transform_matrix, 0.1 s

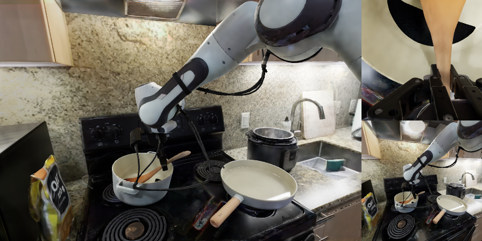R 634 204 92, -3 -16 -99, 97 -25 1, 17. Camera 11 438 464, 86 -44 -26, -46 -89 -3
matrix: 0.250 0.968 -0.034 0.634 0.954 -0.252 -0.164 0.204 -0.167 0.009 -0.986 0.092; gripper: 0.017

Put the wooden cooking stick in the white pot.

matrix: 0.249 0.968 -0.018 0.643 0.954 -0.248 -0.169 0.206 -0.168 0.025 -0.985 0.077; gripper: 0.000
